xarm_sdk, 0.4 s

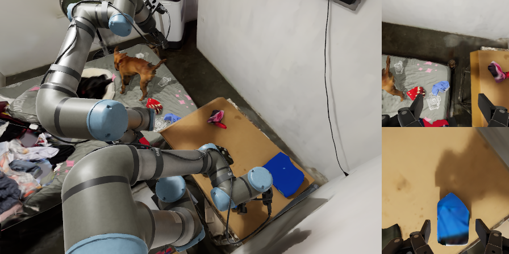R 215 -436 54, 0 1 -100, -72 -69 0, 75. L 370 304 402, 47 0 -88, 0 -100 0, 87. Camera -80 -450 939, 36 43 -83, 77 -64 1
right.set_servo_cartesian([215.4, -435.7, 54.4, -179.8, 0.2, -46.2])
right.set_gripper_position(732)
left.set_servo_cartesian([370.3, 304.1, 401.9, 179.9, -27.8, 0.0])
left.set_gripper_position(844)

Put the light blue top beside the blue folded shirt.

right.set_servo_cartesian([250.8, -442.2, 168.4, -179.6, 0.2, -46.2])
right.set_gripper_position(738)
left.set_servo_cartesian([342.1, 349.4, 307.5, 179.1, -18.5, 2.6])
left.set_gripper_position(622)
